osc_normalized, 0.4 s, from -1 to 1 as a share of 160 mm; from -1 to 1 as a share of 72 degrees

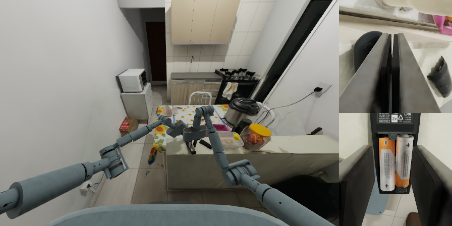R 485 -171 64, -5 0 -100, 22 -97 -1, 28. L 605 -145 31, 13 -64 -76, 15 -74 65, 1. Base. Camera 69 -5 694, 79 0 -61, 0 -100 -1

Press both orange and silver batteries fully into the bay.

[-0.006, -0.015, -0.024, -0.009, 0.026, -0.004, 0.85, 0.001, 0.003, 0.001, 0.000, 0.000, 0.000, 0.95, 0.000, 0.000, -0.001]
